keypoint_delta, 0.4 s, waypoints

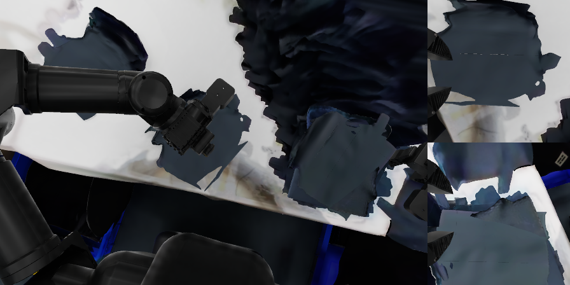R 465 806 130, 6 99 8, -81 0 58, 48. L -38 837 198, 6 100 5, 77 -1 -64, 35. Camera 992, 0 97 23, 100 0 0

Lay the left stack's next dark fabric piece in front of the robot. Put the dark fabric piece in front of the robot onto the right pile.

R500500501503500495496500501 L448478507504501501497500506
